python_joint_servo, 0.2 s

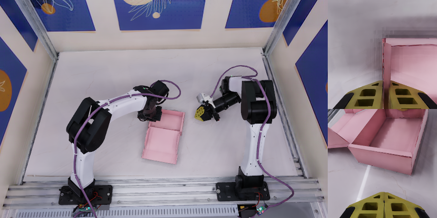R joints 1 129 82 -71 -59 -106, 319 -153 39, -27 85 -45, 96 18 -23, 0. L joints -40 115 81 -46 -6 -26, 326 53 32, 20 -2 -98, -21 -98 -2, 6. Camera -178 -5 964, 51 0 -86, -2 -100 -1
right.servo_j([0.024, 2.254, 1.430, -1.234, -1.021, -1.849])
right.gripper.move(0.000)
left.servo_j([-0.701, 2.011, 1.417, -0.796, -0.106, -0.462])
left.gripper.move(0.006)

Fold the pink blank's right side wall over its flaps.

right.servo_j([0.012, 2.263, 1.447, -1.273, -1.023, -1.854])
left.servo_j([-0.667, 2.030, 1.444, -0.786, -0.055, -0.282])
left.gripper.move(0.000)
